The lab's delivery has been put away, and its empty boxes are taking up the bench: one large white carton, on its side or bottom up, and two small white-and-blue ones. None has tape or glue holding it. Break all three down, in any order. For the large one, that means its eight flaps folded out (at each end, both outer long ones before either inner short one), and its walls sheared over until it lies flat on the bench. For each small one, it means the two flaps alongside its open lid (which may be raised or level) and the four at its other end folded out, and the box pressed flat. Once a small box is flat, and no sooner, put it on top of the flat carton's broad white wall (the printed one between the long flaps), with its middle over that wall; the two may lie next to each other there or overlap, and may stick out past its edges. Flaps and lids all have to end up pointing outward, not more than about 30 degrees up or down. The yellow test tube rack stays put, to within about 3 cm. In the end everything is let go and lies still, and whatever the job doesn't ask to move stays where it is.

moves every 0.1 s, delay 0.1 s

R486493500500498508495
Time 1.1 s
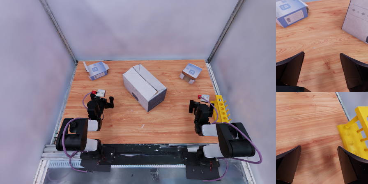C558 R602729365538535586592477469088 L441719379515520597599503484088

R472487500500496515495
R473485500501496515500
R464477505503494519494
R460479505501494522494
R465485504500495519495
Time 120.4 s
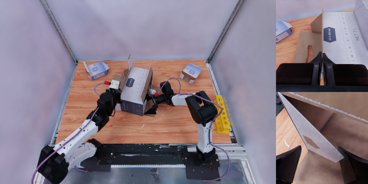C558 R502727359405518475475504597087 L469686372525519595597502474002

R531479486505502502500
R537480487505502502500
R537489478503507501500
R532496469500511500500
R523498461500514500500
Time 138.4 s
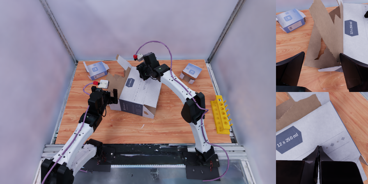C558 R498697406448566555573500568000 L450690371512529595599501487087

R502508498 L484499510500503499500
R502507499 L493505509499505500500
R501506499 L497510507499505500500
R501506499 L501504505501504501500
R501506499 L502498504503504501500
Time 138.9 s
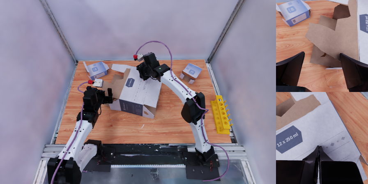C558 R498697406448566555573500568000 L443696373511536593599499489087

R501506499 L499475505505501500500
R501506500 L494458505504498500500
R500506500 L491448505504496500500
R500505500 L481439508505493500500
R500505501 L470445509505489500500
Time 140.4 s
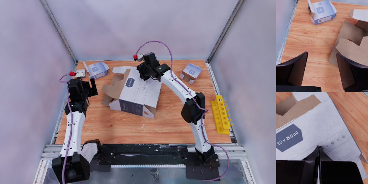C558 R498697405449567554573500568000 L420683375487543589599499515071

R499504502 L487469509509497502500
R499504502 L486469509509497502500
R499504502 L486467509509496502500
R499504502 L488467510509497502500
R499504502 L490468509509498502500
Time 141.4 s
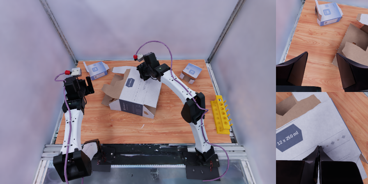C558 R498697405449567554573500568000 L415682376482543588598499521071

R499504502 L497474507508500502500
R499504502 L499481506506500502500
R499504502 L500489504504500501500
R499504502 L500494503
R499504502 L500497502
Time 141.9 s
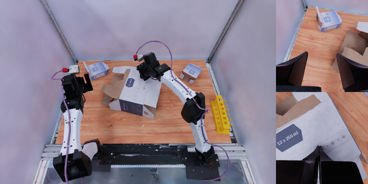C558 R498697405449567554573500568000 L414675378481537591598499521071

R499504502 L500498501
R499504502
R499504502
R499504502
R499506501
R499508500
R494510486499499499500
R490512471498498498500
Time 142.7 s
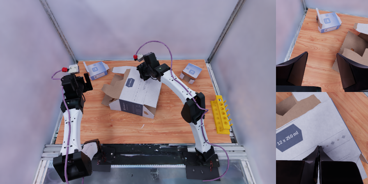C558 R498697405449567554573500568000 L414675378481536591598499521071

R489512467498498498500
R486516456495497497500
R484521451493496497500
R487521461494497498500
R487525462494498498500
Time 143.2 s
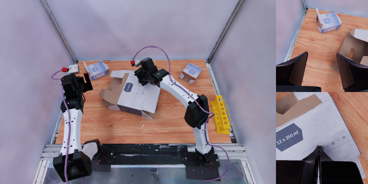C558 R495698394449568552571498571000 L414675378481536591598499521071

R489527465495499498500
R496518479
R493504487503502502500
R482486495509502508500
R474484494512500510500
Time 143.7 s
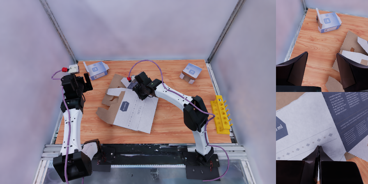C558 R496719376459584536568502574000 L414675378481536591598499521071

R470487491512499511500
R468484496513499513500
R466482502514500515500
R467482509514500516500
R467483513514500516500
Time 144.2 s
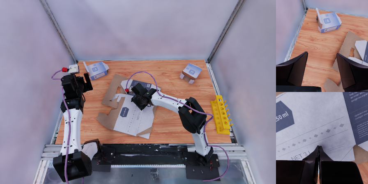C558 R495732364465589530565500576000 L414675378481536591598499521071

R468479516514500516500
R468480518513500516500
R470485517512500515500
R472490515510500514500
R474493513509500513500
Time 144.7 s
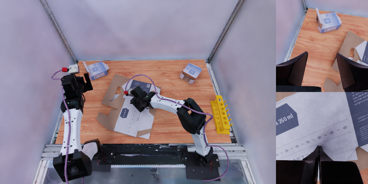C558 R493735364462587533564499577000 L414675378481536591598499521071

R476496512508500511500
R478496510507500511500
R480499510507500510500
R480502509507500510500
R481505508506500509500
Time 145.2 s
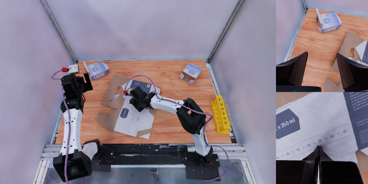C558 R491735365459585535564499577000 L414675378481536591598499521071

R483508507506500509500
R485508506505500508500
R487508505504500507500
R489508504503500506500
R490508503502500505500
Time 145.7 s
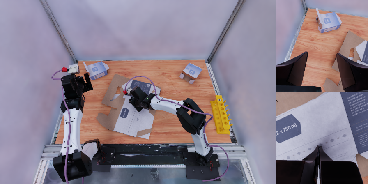C558 R489734366456582538564499577000 L414675378481536591598499521071

R490508503502500505500
R490508503502500505500
R490508503502500505500
R490508503502500505500
R490508503502500505500
R490508503502500505500
R490508503502500505500
R490508503502500505500
R490508503502500505500
R497486504502500505500
R504465504502500505500
R517460510504505506500
R529455517507510507500
R527455520509510509500
R528453530514514512500
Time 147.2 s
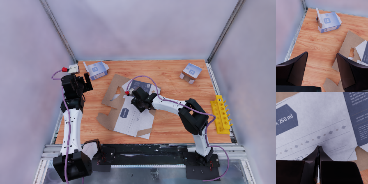C558 R496735364461585535566499576000 L414675378481536591598499521071

R525452537518517514500
R520451539520518515500
R519447545523519517500
R519445549525520518500
R517444549526519518500
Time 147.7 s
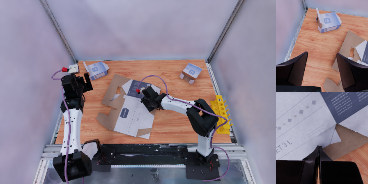C558 R512735366469585542577496564000 L414675378481536591598499521071

R521443551526520518500
R523443552527521518500
R512444546526516517500
R509444544525515516500
R512444545526516515500
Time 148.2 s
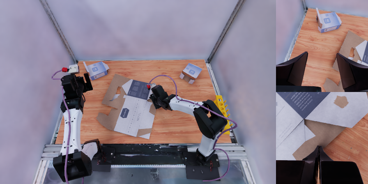C558 R525734373476580555588494547000 L414675378481536591598499521071

R520443547527518516500
R515443543526515515500
R515443544525515514500
R514439547528516515500
R503437543528512516500
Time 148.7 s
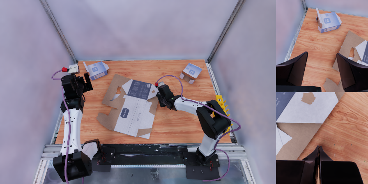C558 R536735378485577562594492533000 L414675378481536591598499521071

R499437540526509515500
R492436537525506515500
R488435536525504514500
R486436535525504514500
R486437534524503514500
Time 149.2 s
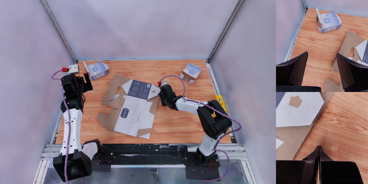C558 R540735380488574566596492526000 L414675378481536591598499521071

R501439538525509514500
R510447538524511513500
R523462539522516510500
R533478537520520506500
R523484529517516504500
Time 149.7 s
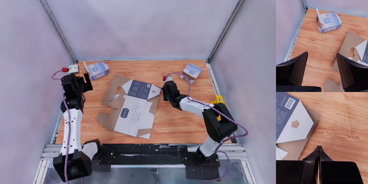C558 R544724388491562578599496514000 L414675378481536591598499521071

R524487531518517503500
R524492532518519502500
R533498536518523502500
R539501536518526501500
R542500536519527501500
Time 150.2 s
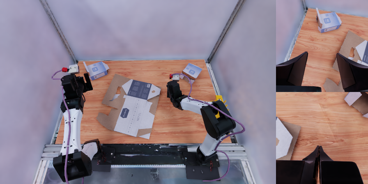C558 R555725395510552585599494492000 L414675378481536591598499521071

R540496536521527500500
R538493537521526501500
R533489537521524501500
R526483536521520502500
R519480535520516502500
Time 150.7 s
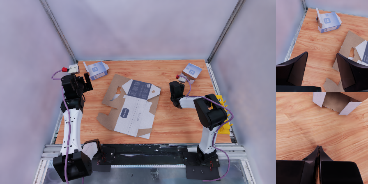C558 R571732402538543582592490462000 L414675378481536591598499521071

R515482532518513501500
R511485530516511501500
R508487527514509501500
R507488523513508501500
R506487522512507501500
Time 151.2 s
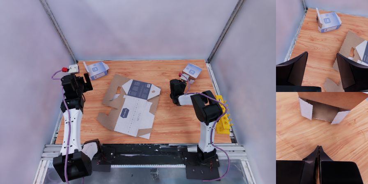C558 R577733408550535579586492449000 L414675378481536591598499521071

R506488521512506502500
R505488521512506502500
R505489521512506502500
R503488519511504502500
R502488517510503502500
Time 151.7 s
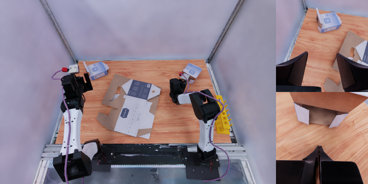C558 R579734411555532577583492444000 L414675378481536591598499521071

R500487515510502502500
R499486515510502502500
R498486515510501502500
R498487514510501502500
R498488513509501502500
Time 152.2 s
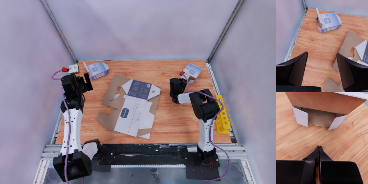C558 R580733412556531577582494443000 L414675378481536591598499521071

R499490509507501501500
R500493506504501501500
R500495503
hold
hold
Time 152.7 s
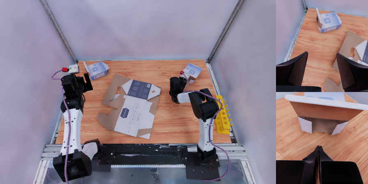C558 R579730415557526578581499442000 L414675378481536591598499521071

hold
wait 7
R508501508500500500514
R514501515500500500508
R516502519500500500508
R516505518499500500504
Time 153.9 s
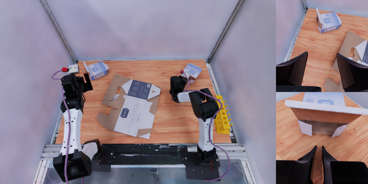C558 R581729417558525578580500440009 L414675378481536591598499521071

R511507515498498499506
R506507513497497499500
R501506511497496499500
R501506510498497499500
R502506509498497499500
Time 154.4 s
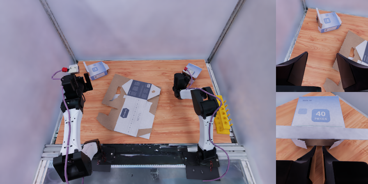C558 R588730422560525576578501438013 L414675378481536591598499521071

R502507507498497499500
R500506505497497499513
R498505503498497499513
R497504503498497500510
R496504502498497500500
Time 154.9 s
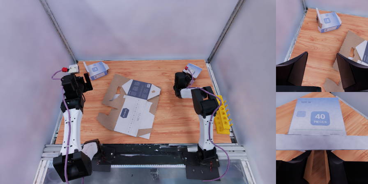C558 R589730424560525576578500438026 L414675378481536591598499521071

R496504502498497500500
R497504502498497499500
R498503502499498499518
R498503501499499500518
R497500502500499500531
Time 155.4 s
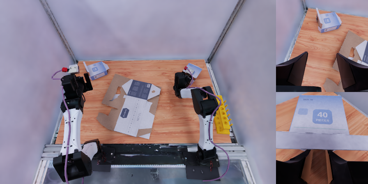C558 R588732424559527577580499440037 L414675378481536591598499521071

R497497502501500500519
R496497502501500500540
R496499501501500500528
R496500500500500500520
R496501499
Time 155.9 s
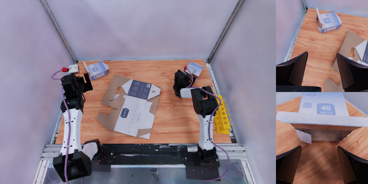C558 R588731425558527577580499440087 L414675378481536591598499521071

R496500499
R496499499
R496499499
R496499499
R497499499
R498499499
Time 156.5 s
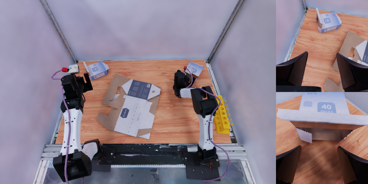C558 R587732425558527577580498440087 L414675378481536591598499521071

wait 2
R502499499
R502499499
R502499499
hold
R500500490500505501488
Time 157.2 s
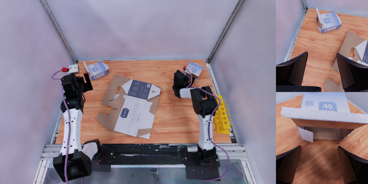C558 R587732425558527577580498440087 L414675378481536591598499521071

R499501480499509501488
R505502477500513504481
R511502477500516506490
R519500479501518508484
R525496480502520508490
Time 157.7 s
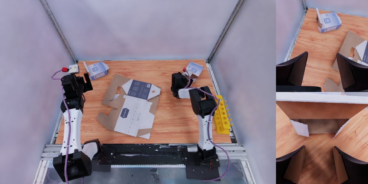C558 R587734421565529570574500432066 L414675378481536591598499521071

R527493482503521508484
R527495482502521509490
R530495490501516507492
R533496497500511505500
R534496503499506502500
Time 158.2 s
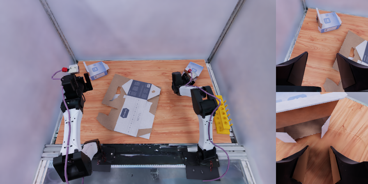C558 R593734417575533557558508419049 L414675378481536591598499521071

R530496507499503501500
R522496510
R516499511
R510503510
R509505509498498501500
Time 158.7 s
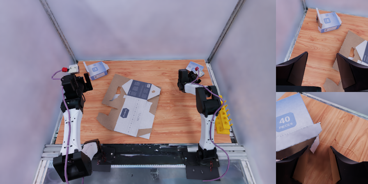C558 R603731419578533553553510416048 L414675378481536591598499521071

R511507507
R512506507
R511505507
R509505506
R506505505
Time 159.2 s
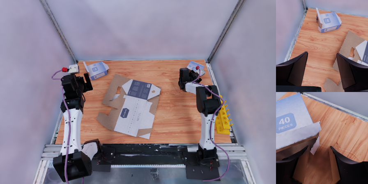C558 R605732421578534553553509416048 L414675378481536591598499521071

R504504504499496500483
R503504504500495500483
R503504504500494500474
R503506501499494500486
R503508498499489500485
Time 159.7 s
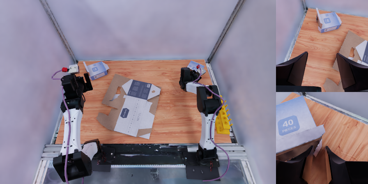C558 R606731423576533556556510418023 L414675378481536591598499521071

R502508498499484500494
R502505499500480499492
R501494504503477499495
R498495503501475499494
R496495503501474499500
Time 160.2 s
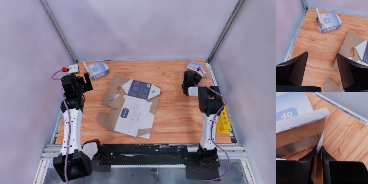C558 R607735423567532567568510428008 L414675378481536591598499521071

R494495502500479499493
R493495501500485500500
R493495500500490500500
R494495498500493500500
R496495497499495500500
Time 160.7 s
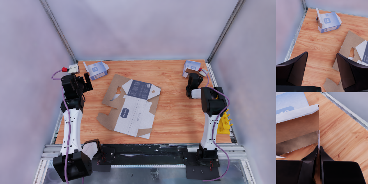C558 R608735424555531578579510440003 L414675378481536591598499521071

R497495496499496500499
R498495496
R500496497
R501496499
R502497500
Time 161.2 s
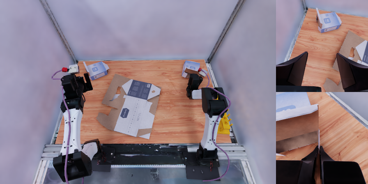C558 R606734423551532580582510443003 L414675378481536591598499521071

R502497500
R502498500
R502498500
R501498500
R501498500
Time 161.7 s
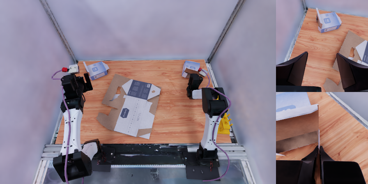C558 R606734423551532580582509444003 L414675378481536591598499521071

R501498500
R501498500
R501498500
R501498500
R501498500
R501498500501501500525
R501498501501501500525
R501498501501501500522
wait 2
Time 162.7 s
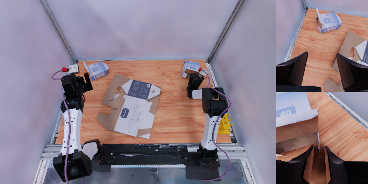C558 R607734423552532579582509443026 L414675378481536591598499521071

hold
hold
R499499502502492501507
R499499502503485502507
R497499502504477502512
R496498503505473502507
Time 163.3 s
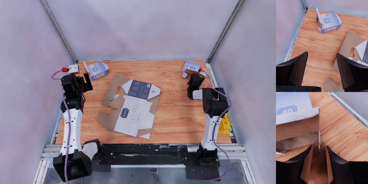C558 R607734423547532582584510447033 L414675378481536591598499521071

R495497511505477501500
R491498516504481500500
R490499518503486500500
R488500517503489500500
R492502517502492500500
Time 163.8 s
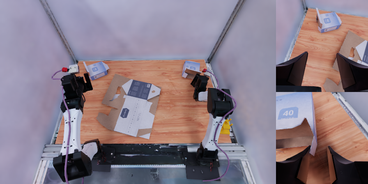C558 R609732424532530590592514463039 L414675378481536591598499521071

R496507515501494499500
R498511514500495499500
R499515514499495500500
R499520512497495500500
R499521510497495500500
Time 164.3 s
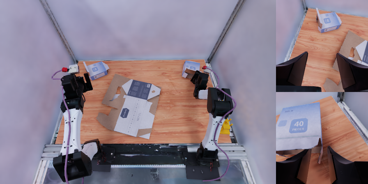C558 R608728429529526592593515467039 L414675378481536591598499521071

R498522506496496500500
R496522504496496500500
R496522503496496500461
R496522503496496500461
R496522503496496500474
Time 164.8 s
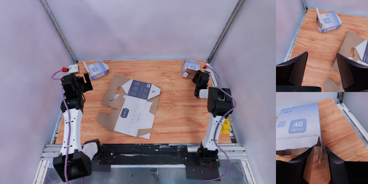C558 R610728430528525592593515467015 L414675378481536591598499521071

R497521502496497500500
R497521499496498500500
R497521496495499501500
R498520494494499501499
R498520493494499501499
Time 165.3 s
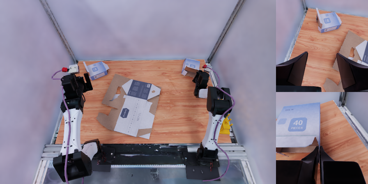C558 R610728433527522594594515469003 L414675378481536591598499521071

R498520493493499501499
R498519493493500501499
R498519493493500501499
R498519493493500501499
R498517493494500501499
R498517494494500501499
R498517494494500501499
R498517494494500501499
R498517494494500501499
R498517494494500501499
R498517494494500501499
R498517494494500501499
R498517494494500501499
R498517494494500501499
R496502490494499501499 L511503501500504496493
R495488487495498501499 L521505501500508492493
R494477485495497501499 L528506502499511489495
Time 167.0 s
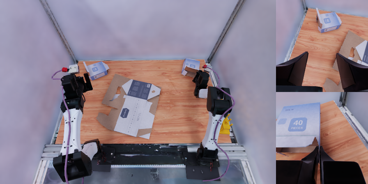C558 R610728433526522594594515470003 L414675378481536591598499521067

R483472483495489500499 L539509502499515484493
R475467485499481500499 L548512502498518480493
R467462488502475499499 L554515501497520478489
R462456491506471499499 L557518501496521476493
R459452488508469499499 L558520500496521476489
